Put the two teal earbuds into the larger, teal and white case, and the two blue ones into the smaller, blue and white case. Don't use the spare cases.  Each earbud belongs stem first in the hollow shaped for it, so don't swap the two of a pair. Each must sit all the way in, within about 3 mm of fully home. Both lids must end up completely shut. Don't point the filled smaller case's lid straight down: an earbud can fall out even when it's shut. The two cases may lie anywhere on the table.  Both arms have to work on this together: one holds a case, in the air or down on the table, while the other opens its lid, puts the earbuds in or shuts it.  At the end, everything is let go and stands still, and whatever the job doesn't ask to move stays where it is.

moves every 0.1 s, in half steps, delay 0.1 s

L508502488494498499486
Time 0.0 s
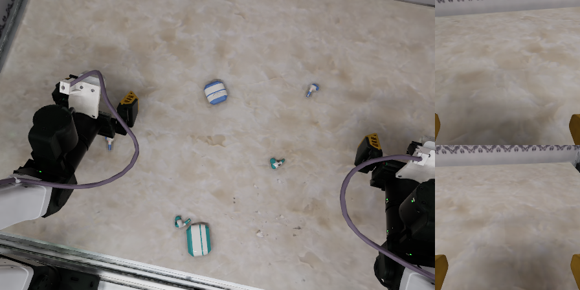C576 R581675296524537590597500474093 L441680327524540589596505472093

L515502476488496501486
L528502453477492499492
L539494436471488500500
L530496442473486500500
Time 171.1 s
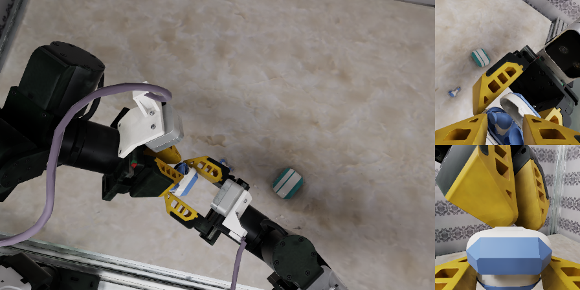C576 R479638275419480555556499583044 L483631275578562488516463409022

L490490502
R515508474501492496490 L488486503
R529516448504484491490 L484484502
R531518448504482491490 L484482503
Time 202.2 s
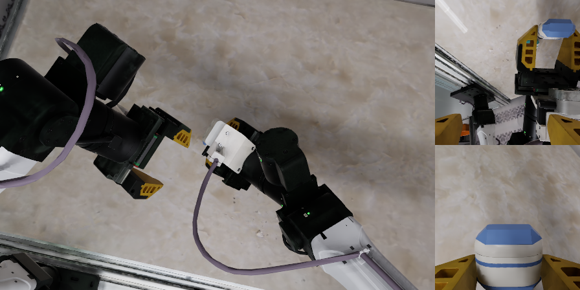C576 R496669297443559556554475581044 L480638278553583485556479580060

R554596492447496446490 L502504502
R553588490447496448490 L502504502
R555582488446494449490
R555580482444492451490
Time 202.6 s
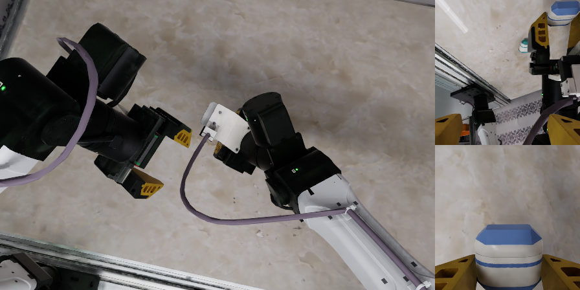C576 R501677302457579543548479585044 L480639278553584485556479580060

R558580477442490451490
R559578470440488452490
R555574463445488457490
R552570456449488464490
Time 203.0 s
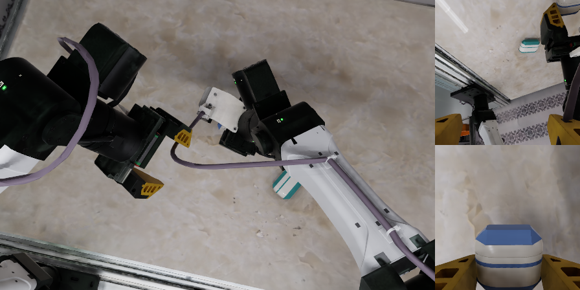C576 R504684308471592527541487590044 L480639278553584485556479580060

R544564447459492472490
R538558451467494479490
R531552454474496483490
R526548461477498487490
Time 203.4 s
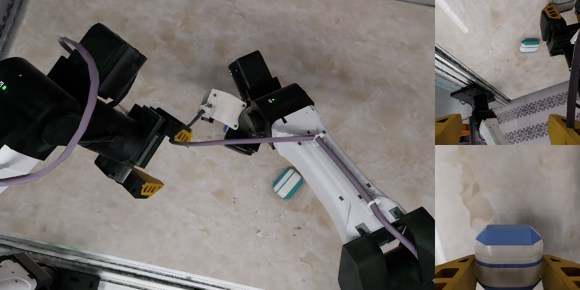C576 R507689307479596516537493593044 L480639278553584485556479580060

R523544464479500490490
R523544464481500490490
R523544466481500490490
R523548464481500490490
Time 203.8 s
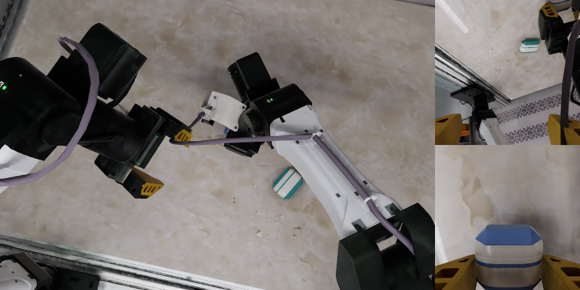C576 R507691306480597514536494593044 L480639278553584485556479580060

R525548464481500490490
R523548464481500490490
R525550464481500490490
R525548464481500490490
R524548462481500490490
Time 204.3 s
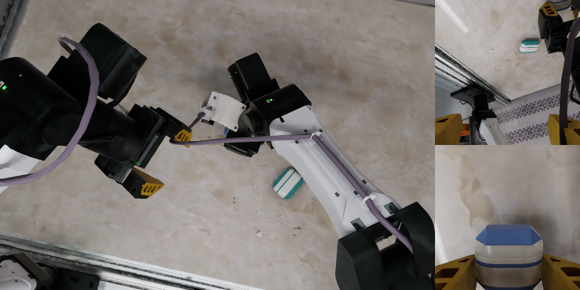C576 R507692306480597514536494593044 L480639278553584485556479580060

R524546462481500490532
R525546464481500490532
R523544464481500490521
R525544464481500490500
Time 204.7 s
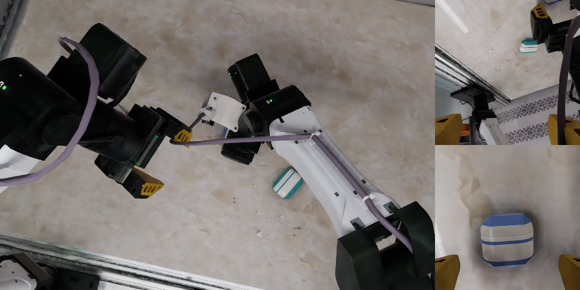C576 R507692306480597514536494593075 L480639278553584485556479580060

R521540467481500490500
R517526474486500493500
R510510481491500496500
R505500487
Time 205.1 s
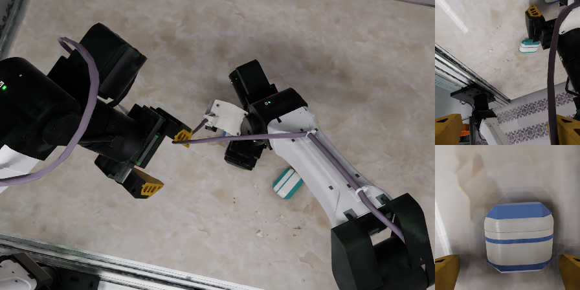C576 R510698303483598509536498593075 L480639278553584485556479580060

R502498491
R501496496
R500496498
R500496500
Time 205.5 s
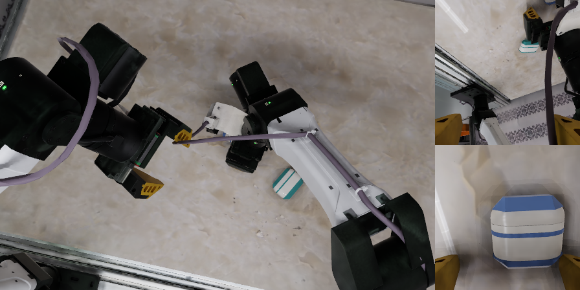C576 R510698302484598506536500593075 L480639278553584485556479580060

R498496500
R498496500
R498496502
R498496502
R498496502
R498496502
R498496502
R498496502
R498496502
R498490502
R498486502
R498474502
R498462502
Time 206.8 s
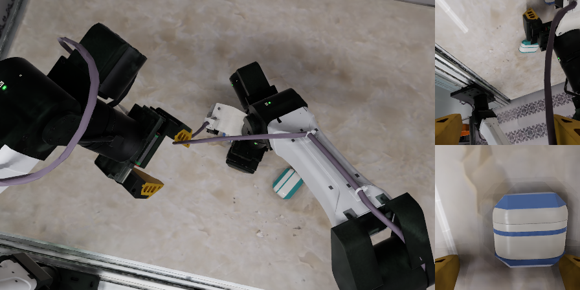C576 R511698301484599506536501593075 L480639278553584485556479580060

R497448505
R494434511505500503500
R495424513507500505500
R496418511509500504500
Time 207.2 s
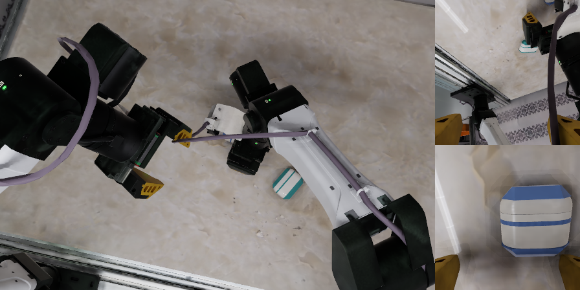C576 R511696300485599503536503593075 L480639278553584485556479580060

R499416506507500503500
R500414508507500505500
R502416508509500504500
R503420503507500505500
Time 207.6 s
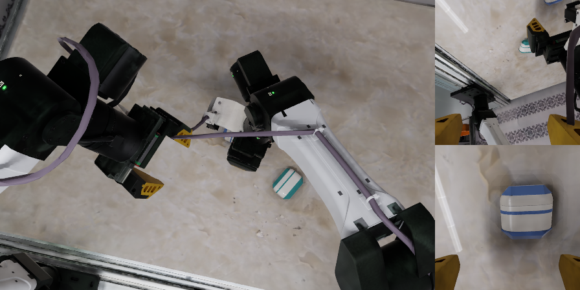C576 R511689301485599503537502593075 L480639278553584485556479580060

R503430503507500503500
R499438506507498503500
R497448507507498505500
R497456507509498504500
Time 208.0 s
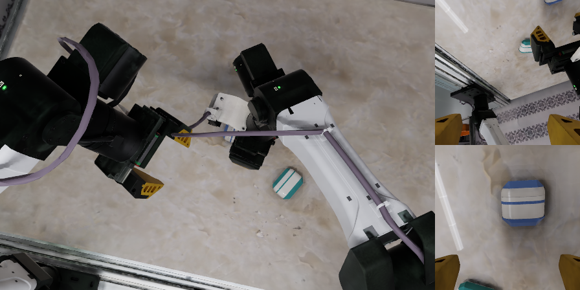C576 R512684300485599503537503593075 L480639278553584485556479580060

R497458507509500504500
R496460509509500504500
R496460509509500504500
R496462509509500504500
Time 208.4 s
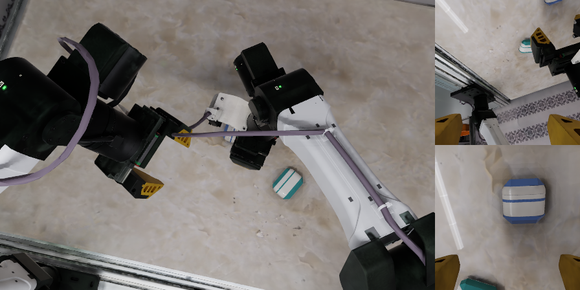C576 R512683300486599503536503593075 L480639278553584485556479580060

R496464509509500504500
R496472509507500503500
R497488505
hold
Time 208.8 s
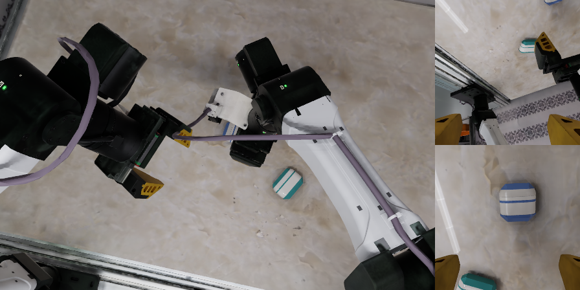C576 R512678301484598507536500593075 L480639278553584485556479580060

R500508498
R500508498
R500508498
R500508500
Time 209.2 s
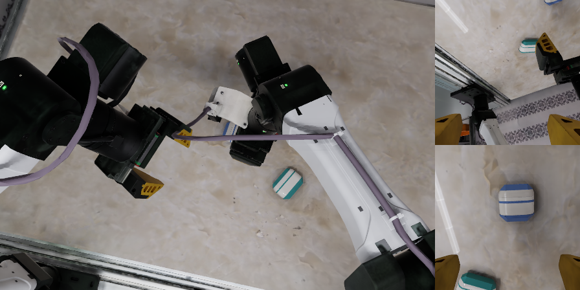C576 R512677301484598507536500593075 L480639278553584485556479580060

R500508500
R500508500
R500508500
R500508500
R500506500
R500508500 L479506505
R500506500 L459512509
R500506500 L441518511
R500506500 L436514506
R500506500 L443504494501506496500
R500506500 L452494486503508493500
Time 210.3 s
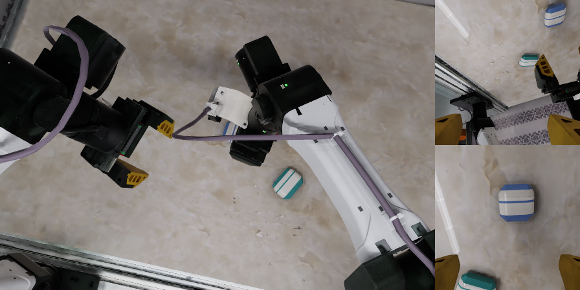C576 R512677301484598507536500593075 L472644283551585486553481583060

R500506500 L467490481501510494500
R500506500 L473490479499510494500
R500506500 L477492479498508492500
R500506500 L477492479496506493500
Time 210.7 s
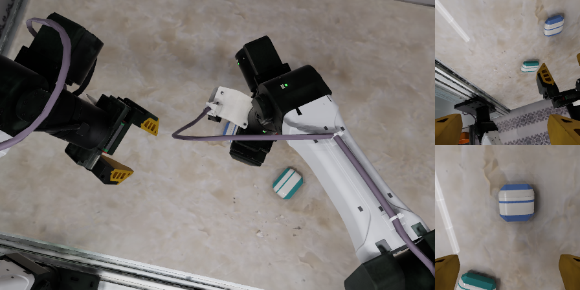C576 R512677301484598507536500593075 L467644284551585487554480581060

R500504500 L477492479496506493500
L481490478498506492500
L481490478496506493500
L483490477496506493500
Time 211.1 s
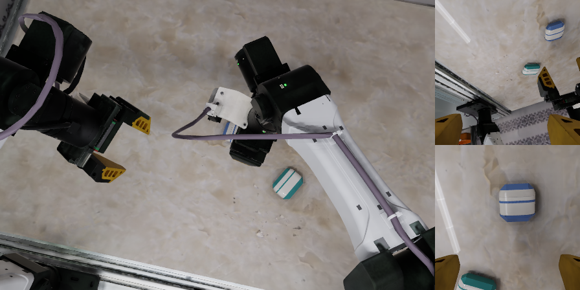C576 R512678301484598506536500593075 L464646285550585487555480581060

L489486478496506493500
L492486475496506493500
L496486474496504493500
L497486476496504493500
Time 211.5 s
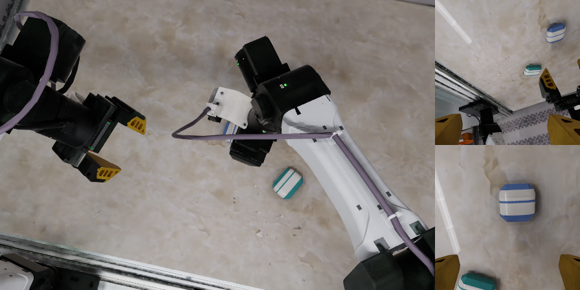C576 R512678301484598506536500593075 L462646285550585487555480581060

L497486476496504493500
L497486476496504493500
L498488480497502495500
L499492486
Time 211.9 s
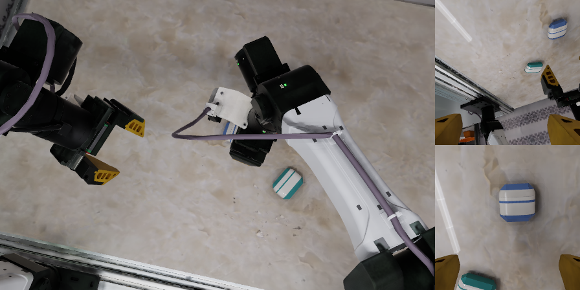C576 R512678301484598506536500593075 L462645283552584486556479580060

L500498492
hold
hold
hold
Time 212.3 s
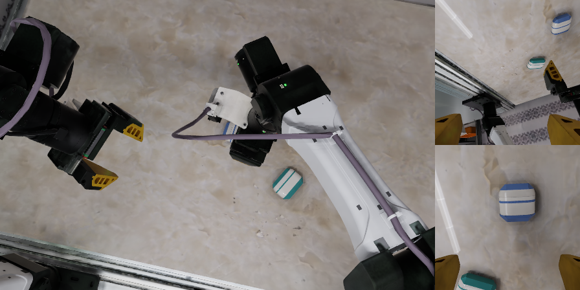C576 R512678301484599506536500593075 L462644282553584484556480580060

hold
hold
hold
hold
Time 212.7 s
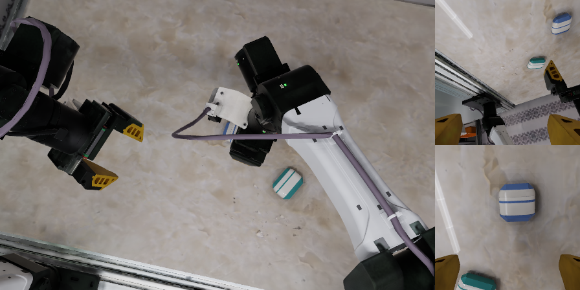C576 R512678301484599506536500593075 L462644282553583484556480580060

hold
hold
hold
hold
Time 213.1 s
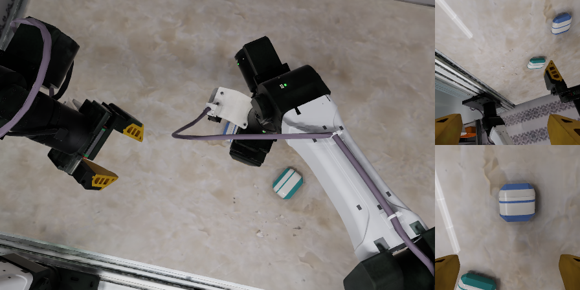C576 R512678301484599506536500593075 L462644282553583484556480580060

hold
hold
hold
hold
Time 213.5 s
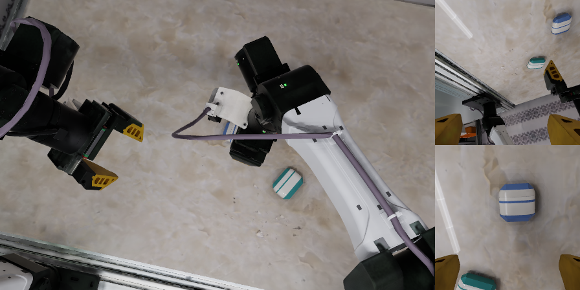C576 R512678301484599506536500593075 L462644282553583484556480580060

done
